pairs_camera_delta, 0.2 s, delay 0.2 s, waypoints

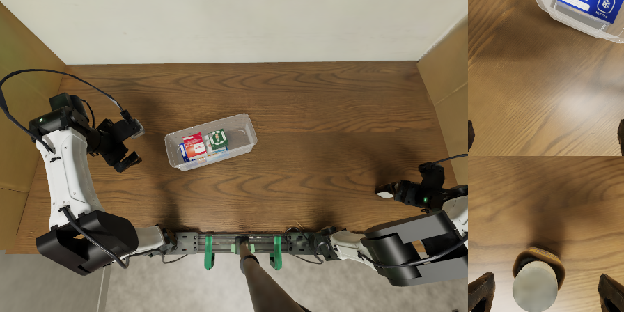R 551 103 718, 10 -14 98, 98 18 -7, 70. L -322 -22 681, 17 11 98, 65 73 -20, 94. Camera 838, -1 -32 -95

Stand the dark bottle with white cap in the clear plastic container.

R: position x=-7 y=+5 z=+14 rotation rx=-1.4 ry=-0.7 rz=+1.1 grip=-6 | L: position x=+0 y=-1 z=+0 rotation rx=-0.1 ry=+0.0 rz=+0.1 grip=+1
